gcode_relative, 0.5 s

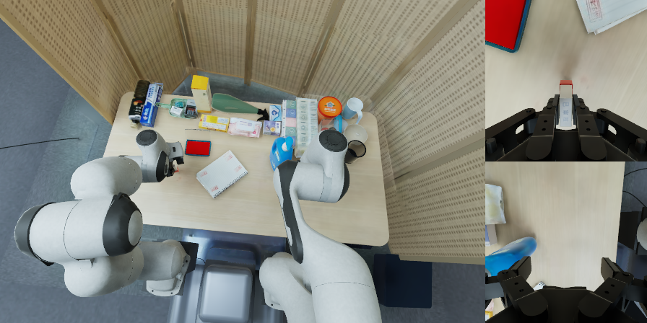R 326 -252 293, -3 -1 -100, -100 1 3, 85. L 381 297 79, 0 0 -100, -93 -36 0, 15. Camera 63 -47 1156, 34 2 -94, 11 -99 2

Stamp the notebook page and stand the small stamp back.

T2 G91 G1 X-1.6 Y15.4 Z-17.6 A0.0 B0.0 C0.0 S0.3
